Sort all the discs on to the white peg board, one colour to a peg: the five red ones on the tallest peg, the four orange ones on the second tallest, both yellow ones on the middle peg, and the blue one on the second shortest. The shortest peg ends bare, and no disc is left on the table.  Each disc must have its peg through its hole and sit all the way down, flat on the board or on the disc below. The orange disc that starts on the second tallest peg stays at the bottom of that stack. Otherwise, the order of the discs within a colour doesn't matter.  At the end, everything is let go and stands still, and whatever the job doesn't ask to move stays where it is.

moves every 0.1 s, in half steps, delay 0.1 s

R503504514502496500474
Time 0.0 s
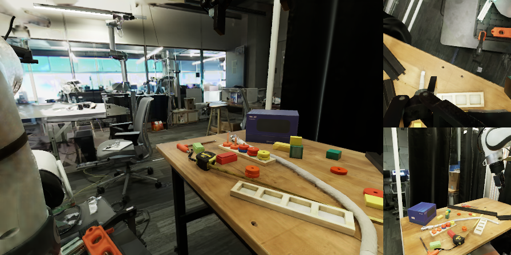C512 R519484318489594469424512564082e421415283

R504510526502490500474
R507520554506480502476
R513528577508472502486
R512528575508474502495
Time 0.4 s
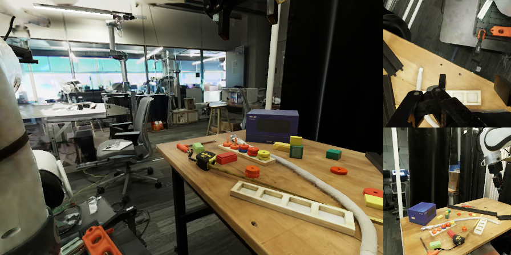C512 R519485323491595470420511559055e423414283

R513530579508472504500
R515532583510468503500
R517534589512466503500
R518534595512464503500
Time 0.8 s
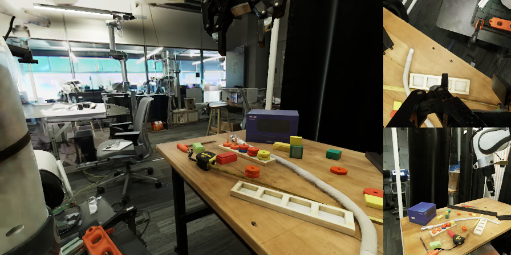C512 R520489333493596471413508548056e426413285

R518534597512464503500
R518534599510464503500
R520532599510464503500
R520530601510464503500
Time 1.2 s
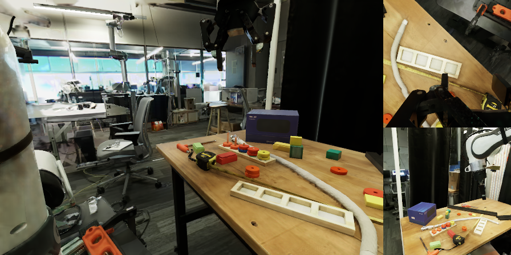C512 R522496348497597476405505531056e432412289

R522528601512464505500
R524528603512464505500
R524528603512464505500
R524530603512464503500
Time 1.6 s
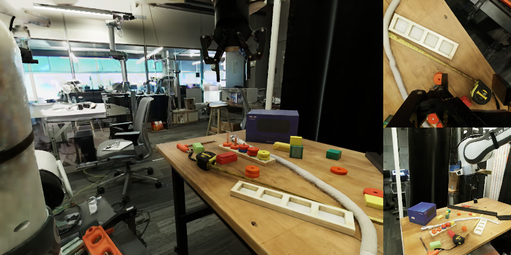C512 R523500360499598480401502516056e437411294

R524530605510464503500
R524532605510464503500
R524530605510464503500
R524532605512464505500
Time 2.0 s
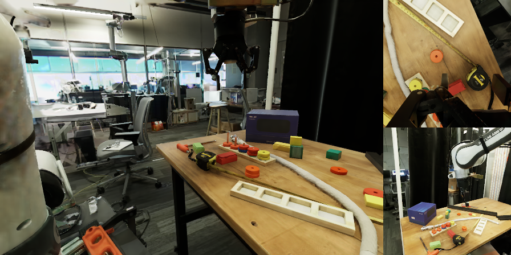C512 R525507375501599484400501496056e443411301

R524532605512464505500
R524534605512464505500
R524534605512464503500
R524536607512464503500
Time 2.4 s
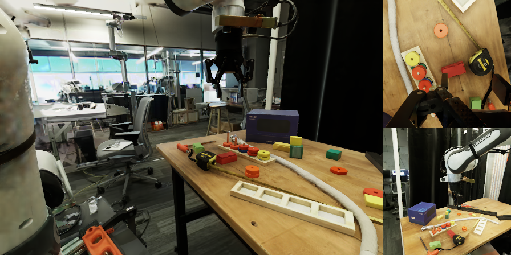C512 R527512388501599490402499479056e449413309

R524536607512464503500
R524538607512464503500
R524540605512464503500
R524542605512464503500
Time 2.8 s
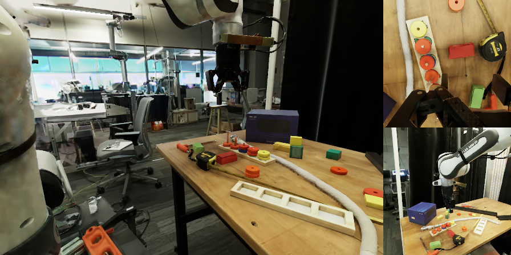C512 R529518400502600494406499465056e454415316

R522546603510470503500
R522548603508476504500
R522548599508480504500
R521536579506486502500
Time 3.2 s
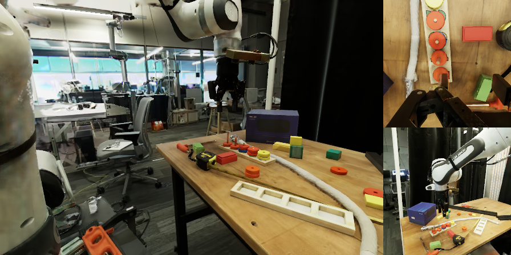C512 R530526413501600497413499451056e460419326

R520536567506492502500
R517532555506494502500
R515530549506496502500
R513528543506496500500
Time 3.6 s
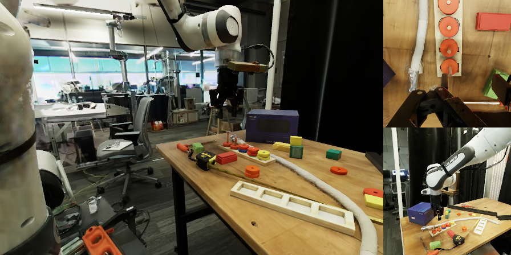C512 R531532419500600498414499449056e464422331

R512522539
R510516535
R510512529
R510512525
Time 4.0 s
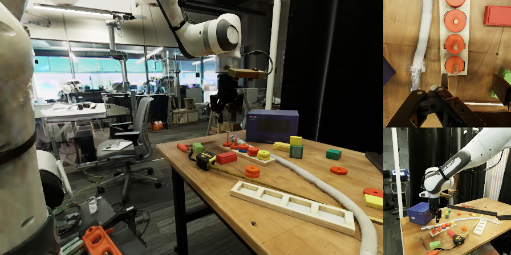C512 R532537423500600498415499448056e466425334

R509514521
R507514522
R507510520
R507504520
